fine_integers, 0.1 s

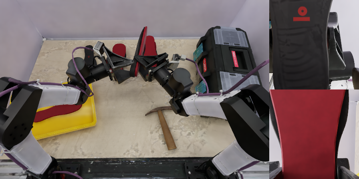R 395 -26 219, 81 58 7, 11 -3 -99, 56. L 363 6 221, 42 -90 8, -13 2 99, 89. Camera 0 -7 694, 49 -1 -87, -1 -100 0
39461,-2615,21935,-14119,6531,-8299,5647,36305,580,22069,14891,2433,4412,8937

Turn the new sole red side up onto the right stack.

39281,-2761,22323,-13977,6438,-8375,1658,36419,794,21879,14936,2481,4363,9010
